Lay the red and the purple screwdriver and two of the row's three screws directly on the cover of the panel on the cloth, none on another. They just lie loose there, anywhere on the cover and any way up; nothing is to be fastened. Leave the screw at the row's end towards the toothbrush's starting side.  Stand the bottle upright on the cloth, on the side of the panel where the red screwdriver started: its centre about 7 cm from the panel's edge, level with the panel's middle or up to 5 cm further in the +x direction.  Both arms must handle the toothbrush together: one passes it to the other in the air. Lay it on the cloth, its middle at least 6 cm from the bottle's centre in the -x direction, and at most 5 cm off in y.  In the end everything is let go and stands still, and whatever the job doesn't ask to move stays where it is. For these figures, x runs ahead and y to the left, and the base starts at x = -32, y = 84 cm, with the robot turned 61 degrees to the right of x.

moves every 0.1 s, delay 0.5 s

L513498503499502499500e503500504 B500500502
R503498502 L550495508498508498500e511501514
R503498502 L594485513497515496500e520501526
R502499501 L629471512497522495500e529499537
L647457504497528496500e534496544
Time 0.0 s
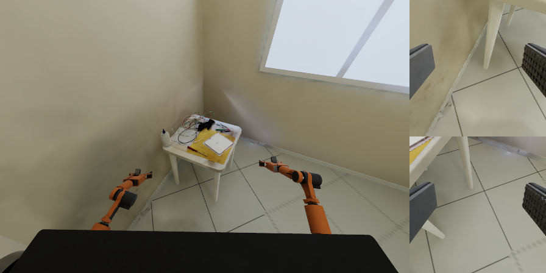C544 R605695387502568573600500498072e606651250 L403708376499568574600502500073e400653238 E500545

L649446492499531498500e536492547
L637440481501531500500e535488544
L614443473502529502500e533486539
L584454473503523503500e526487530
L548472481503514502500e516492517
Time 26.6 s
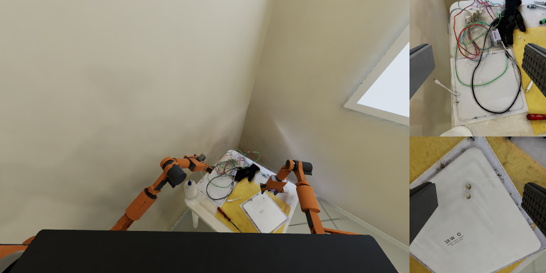C544 R600725352499600501599501489070e599642274 L504667372551571549569500428073e420643276 E500545

R502500502500493500500e504499501
R502501504501489501500e506499502
R503501505501486501500e507498503
R505501505500484501500e508497505
R505501506500482502500e509496507
R506500507501481502500e511496506
R508500507501479501500e512496506
R509501507501478501500e512495506
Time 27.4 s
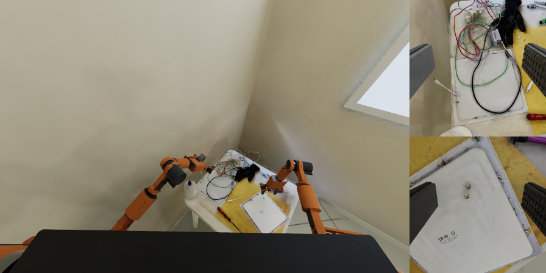C544 R600725352498600501600502502070e600642275 L504667372551571549569500428073e420643276 E500545

R509500508502477502500e513495506
R510500507502477502500e513495506
R511500507502478502500e513494506
R511499507502478502500e513494506
R511499506502478502500e513494506
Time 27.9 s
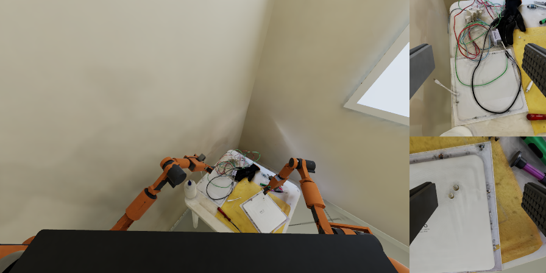C544 R603726355495600500591505541070e606640278 L504667372551571549569500428073e420643276 E500545

R511499506502479502500e512494505
R512499506503481501500e512494505
R512498506503482501500e511495503
R511499504502483501500e510495504
R510499504502486501500e509495503
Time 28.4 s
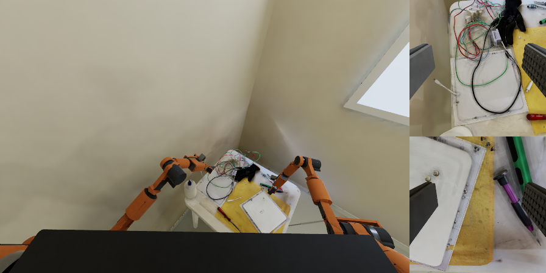C544 R608725359490600501563506577070e613637281 L504667372551571549569500428073e420643276 E500545

R509499504502489501500e507496502
R507499503502491501500e506497502
R505499502501493500500e504498501
R504499501501497500500e503499501
Re501500500
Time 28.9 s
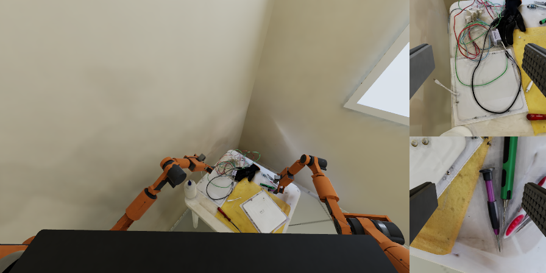C544 R614725361487599501531503595070e618633284 L504667372551571549569500428073e420643276 E500545

hold
hold
hold
hold
R498504501499501497471
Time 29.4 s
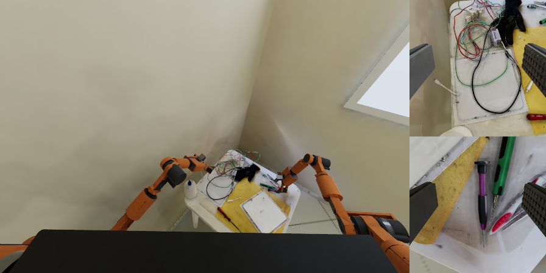C544 R617724362486599502519501598070e621632285 L504667372551571549569500428073e420643276 E500545

R495507502498503494471
R494506502499503494479
R495505501499503496500
R496506500499502497486
R497505501500501497485
R498505501500501498489
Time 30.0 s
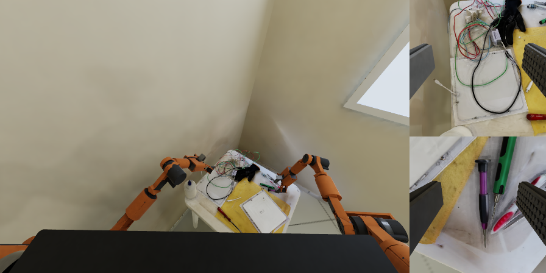C544 R616725363489599501520501598054e620632285 L504667372551571549569500428073e420643276 E500545

R498505501500501498500
R498505500499501498500
R498504500499501499500
R499504501
R500505501
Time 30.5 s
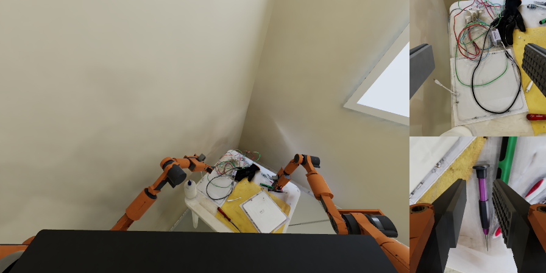C544 R614728363496600500524501597023e616633287 L504667372551571549569500428073e420643276 E500545

R500505500
R500505500500501499500
R499505500
R499504500
R500504500
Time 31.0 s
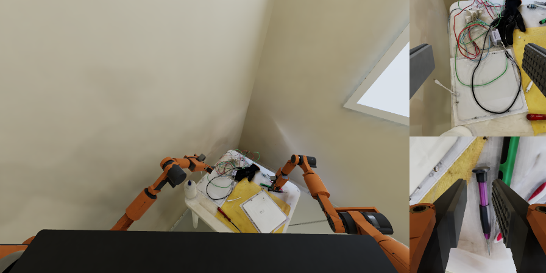C544 R613730363498600500526501597023e614633288 L504667372551571549569500428073e420643276 E500545

R500504500
R500502501
hold
hold
hold
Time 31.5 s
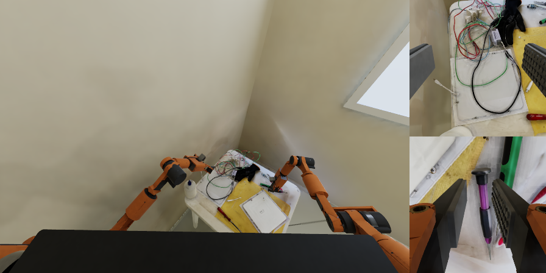C544 R613733363499600500527501596023e613633288 L504667372551571549569500428073e420643276 E500545

hold
R500502499
R500504499
R500504499
R500504500
R500505500
R500505500
R500505500
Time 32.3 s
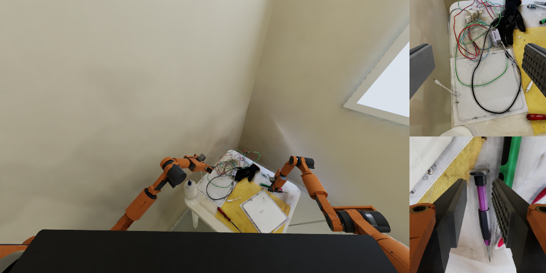C544 R613734364499600500527500596023e613633289 L504667372551571549569500428073e420643276 E500545

R500504500
R500503500
R500504500
R500505500
R500502500
